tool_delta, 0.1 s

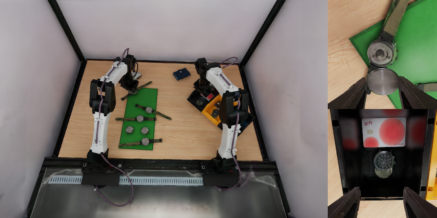R 258 864 613, 16 98 14, 67 0 -74, 52. L -174 914 659, 3 100 4, 87 -1 -49, 39. Camera 972, 3 87 50, 100 -3 0

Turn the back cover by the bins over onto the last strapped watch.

R503503530498499499499 L513499512500501500494
